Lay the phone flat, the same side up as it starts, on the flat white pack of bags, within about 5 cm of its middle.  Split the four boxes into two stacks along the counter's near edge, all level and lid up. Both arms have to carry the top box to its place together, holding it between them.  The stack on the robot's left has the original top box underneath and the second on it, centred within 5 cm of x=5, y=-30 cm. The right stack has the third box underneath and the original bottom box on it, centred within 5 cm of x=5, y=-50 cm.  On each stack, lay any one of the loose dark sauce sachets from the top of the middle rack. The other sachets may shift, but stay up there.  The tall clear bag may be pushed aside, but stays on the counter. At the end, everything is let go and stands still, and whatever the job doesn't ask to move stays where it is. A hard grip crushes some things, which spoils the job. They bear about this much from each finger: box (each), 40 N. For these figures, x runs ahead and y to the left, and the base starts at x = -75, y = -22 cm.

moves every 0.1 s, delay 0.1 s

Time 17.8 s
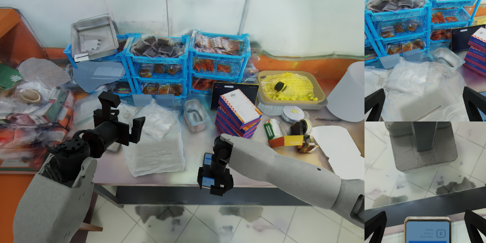C555 R535693300490589455402500521089e625623262 L465612337531543585594500465089e418643202 E500555

B520497499
B520497498
B520497498
B520497498
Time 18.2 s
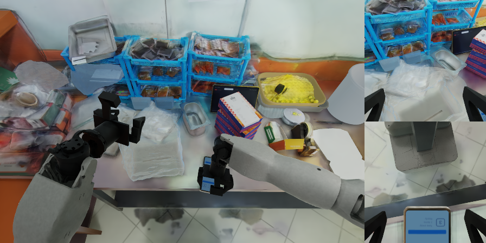C555 R534692297490589455402500521089e625622259 L464611334531543585594500466089e418641198 E500555

B519496499
B519496499
B519496499
B520497499
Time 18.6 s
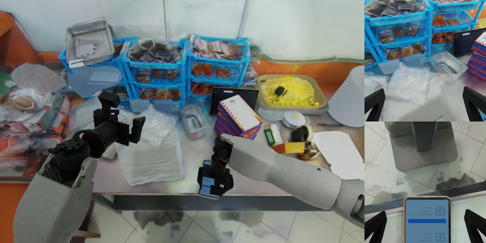C554 R532691301491589454402500519089e624622264 L462611337530543585594500467089e418641200 E500555

B520497499
B520497499
B520497499
B520497498
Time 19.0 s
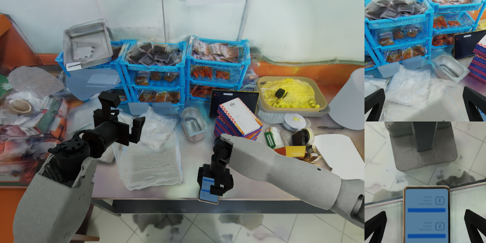C555 R530693299490589455402500521089e621623261 L460612336531543585594500466089e414643200 E500555

B520497499
B520497499
B520497499
B519497498
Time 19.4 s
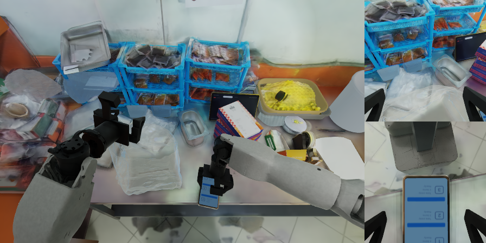C554 R531691301490589455402500520089e623622264 L461611337530543585594500466089e416641201 E500555

B519497498
B519497499
B520497499
B520497499
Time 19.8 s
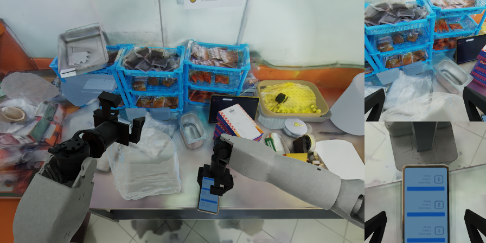C554 R528692299490589455402500521089e619622260 L459611336531543585594500465089e412642200 E500555

B515497499
B510498499
B505499499
hold
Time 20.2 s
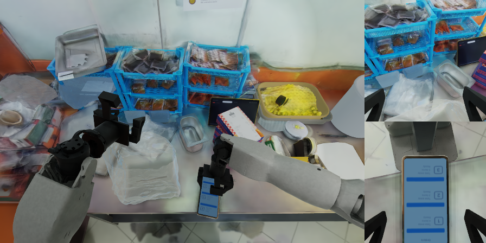C555 R531695297490589455402500521089e622626259 L461615334531543585594500466089e415645198 E500555

hold
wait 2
R497513497499499496500
R494527493498499491500
R492522493498499493500e485497515
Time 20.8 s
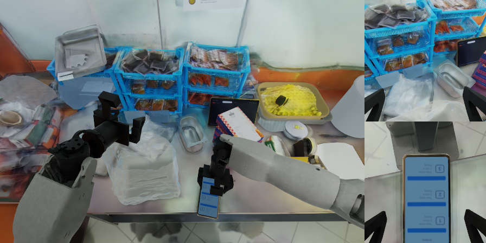C555 R532698297493589454402503521089e621626260 L461615334531543585594500466089e415645198 E500555

R487521491498499495500e484495518
R492521497499499493500
R495515509501501493500
R492512502
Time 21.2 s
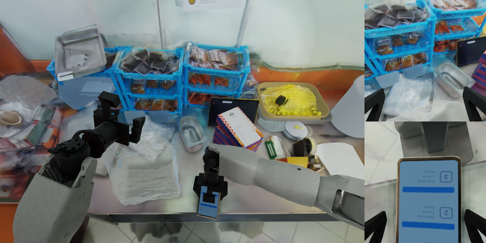C555 R530709294502587451403514520089e615627264 L461615334531543585594500466089e415645198 E500555

R495512498e494492512
R501509498e501488514
R507503501
R500500500500500500500 B500500500
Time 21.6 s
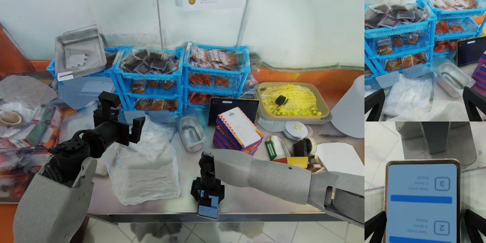C555 R528713291504587450403515519089e612627267 L461615334531543585594500466089e415645198 E500555

R500500500500500500500
hold
R499498501
hold
R499488501
R500478501
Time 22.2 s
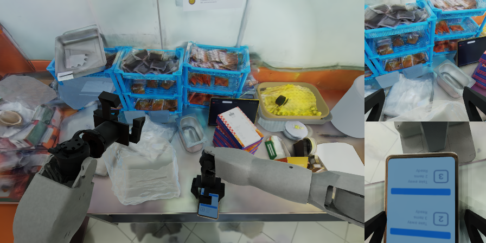C555 R528713292504587451403515519089e613626267 L461615334531543585594500466089e415645198 E500555

R503475502502500506500
R505476507504501511500e527479503
R510484507503501510500e527479501
R513489508503500507500
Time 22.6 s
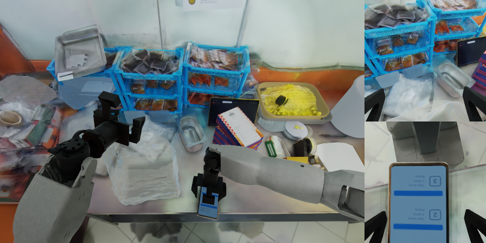C555 R528705292494588453402505520089e618623266 L461615334531543585594500466089e415645198 E500555

R506493507502500504500
R502497500
R499499497
R498498497
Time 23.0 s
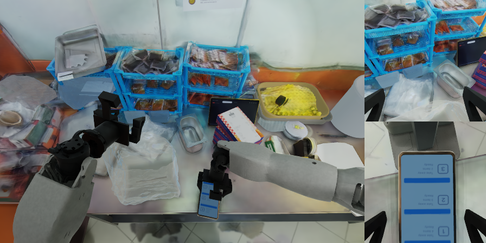C555 R531704295490589455402500521089e623619266 L461615334531543585594500466089e415645198 E500555

R498498498
R498498498
R498499499
hold
